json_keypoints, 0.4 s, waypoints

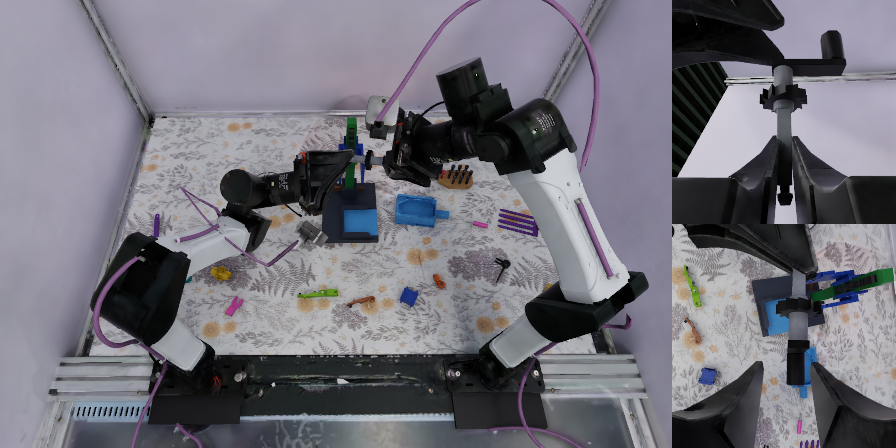R 265 -80 387, 35 68 -65, 93 -18 31, 37. L 299 -3 356, -1 -97 25, 26 -25 -93, 10. Camera -192 20 958, 51 0 -86, -1 -100 0
{"right": {"points": [223.4, -161.7, 465.3, 238.2, -75.3, 378.5, 291.5, -85.6, 396.1]}, "left": {"points": [299.4, 113.4, 325.9, 302.5, -6.4, 342.2, 294.9, 0.9, 370.0]}}

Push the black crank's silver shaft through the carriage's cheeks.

{"right": {"points": [233.4, -147.6, 456.0, 251.9, -59.2, 372.0, 304.6, -71.1, 390.4]}, "left": {"points": [299.4, 113.4, 325.9, 301.3, -5.2, 346.8, 296.1, -0.3, 365.5]}}
